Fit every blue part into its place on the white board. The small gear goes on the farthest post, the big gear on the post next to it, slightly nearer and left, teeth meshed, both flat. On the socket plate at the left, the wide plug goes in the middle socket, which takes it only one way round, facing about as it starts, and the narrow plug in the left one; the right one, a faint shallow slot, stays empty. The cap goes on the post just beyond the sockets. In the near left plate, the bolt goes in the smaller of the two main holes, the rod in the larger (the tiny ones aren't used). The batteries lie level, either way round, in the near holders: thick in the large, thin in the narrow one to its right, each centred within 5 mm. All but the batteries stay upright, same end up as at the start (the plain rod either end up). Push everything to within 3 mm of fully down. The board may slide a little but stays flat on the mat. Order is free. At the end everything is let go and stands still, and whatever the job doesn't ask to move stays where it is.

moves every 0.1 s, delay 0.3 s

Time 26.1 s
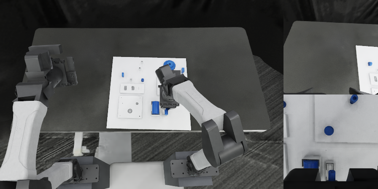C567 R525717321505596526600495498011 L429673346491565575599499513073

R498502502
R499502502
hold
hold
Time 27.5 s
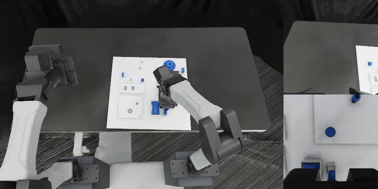C567 R524719322507596525600493497011 L429673346491565575599499513073

R499499503
R499500504
R499500505500500500490
R499500506
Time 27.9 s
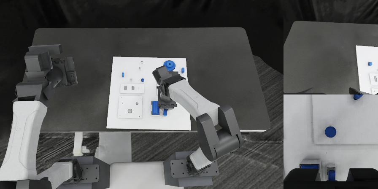C567 R524721321508597524600492496011 L429673346491565575599499513073

R499500507
R499501506500500500490
R499502506
R500502505
R500502505
R500502505
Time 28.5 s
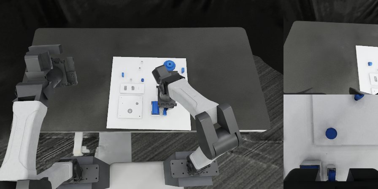C567 R524721322509597522600492497011 L429673346491565575599499513073

R499502505
R499502505
R499502505
R499501505
R499501505
R499501504
R499499505
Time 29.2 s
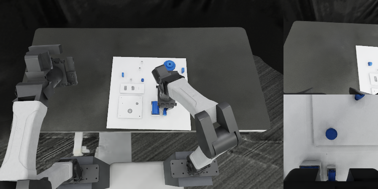C567 R524721322509597522600492497011 L429673346491565575599499513073

R499497505501501501490
R499497506
R500497506
R500498505
R500498504500501500490
R500497503
R500497503
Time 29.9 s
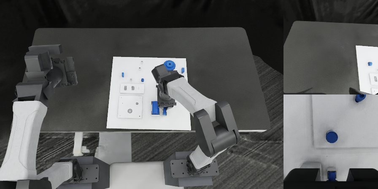C567 R524722323509597522600491496011 L429673346491565575599499513073

R500497503
R500497503
R500497503
R500497503
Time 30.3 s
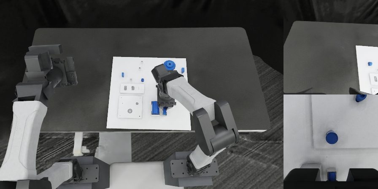C567 R524722323510597521600491496011 L429673346491565575599499513073

R500497503
R500497503
R500497503
R500497503
R500497503
R500498503
R499498503
R499498503
R499498502
R499499502
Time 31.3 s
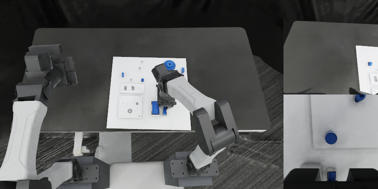C567 R524722323510597521600491496011 L429673346491565575599499513073

R499499502
R499499502
R500499502
R499499502
R499499502
R499499502
R500499502
R500499502
R499499502
R500500501504500501490
R500502500506500502490
R500503500508500502490
R500504501509500502490
R500505501507500501490
R500506501506500501490
R501505501504500500490
R501505501503500499490
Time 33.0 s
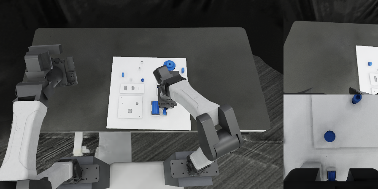C567 R524721323507596527600494495011 L429673346491565575599499513073

R501505501
R501505501
R501505501
R501503501
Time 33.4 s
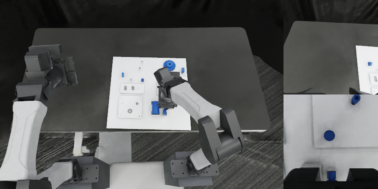C567 R524722323506595529600495494011 L429673346491565575599499513073

R501502501
R501502501
R500501501500500500514
R500500500500500500513
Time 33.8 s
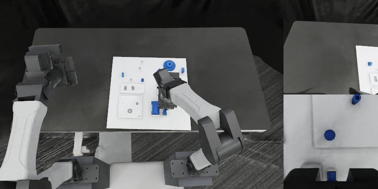C567 R524722323507595531600495495011 L429673346491565575599499513073

R500499500500500500512
R495499499
R496476497498499502500
R497453496497499502500
R506453500498499501500
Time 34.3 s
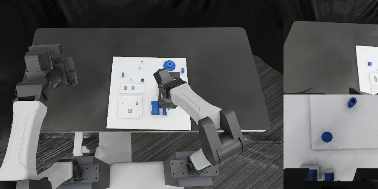C567 R525722324509594532600493494024 L429673346491565575599499513073

R517466501498499500500
R530490500496498497500
R535504502494497495500
R528505506496495496500
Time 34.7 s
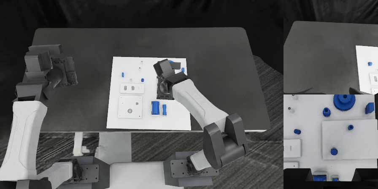C567 R522709334505589545600499492023 L429673346491565575599499513073

R524505512499494497500
R522506517500493498500
R517508512498493498500
R516512514498493499500
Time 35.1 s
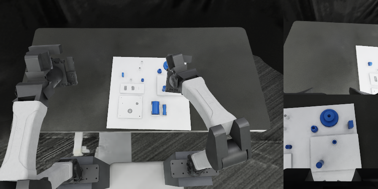C567 R532706341509585552599497488023 L429673346491565575599499513073

R515514517499492499500
R510513511498493500500
R510515513498493500500
R508517514498492501500
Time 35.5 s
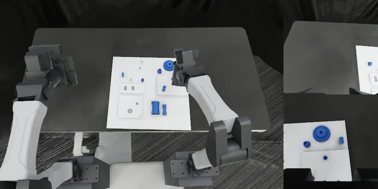C567 R539706351511579561599496488023 L429673346491565575599499513073

R509522517499492501500
R510525517499493501500
R503522507496493501500
R499525503495492501500
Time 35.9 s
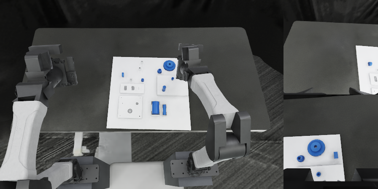C567 R545706360512572569599495488023 L429673346491565575599499513073

R497528499493492502500
R498530498493493502500
R498531492490493502500
R496532489488493501500
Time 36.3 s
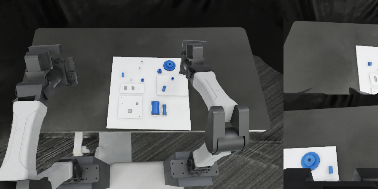C567 R549707369513564576599495488023 L429673346491565575599499513073

R495533487487493501500
R495534486486494501500
R495533487486494502500
R496531488487494502500
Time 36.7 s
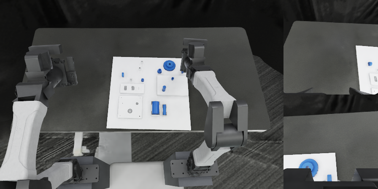C567 R550709373512561578599496488023 L429673346491565575599499513073

R496529489487494502500
R495525489488494502500
R494522488488494502500
R494520486489494502500
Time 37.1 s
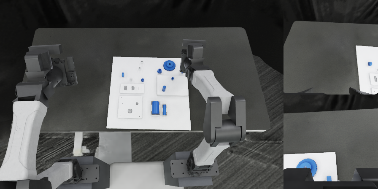C567 R550713374512562577599495488023 L429673346491565575599499513073

R494519485489494502500
R494520484488494502500
R494521483487494502500
R495520483488495501500
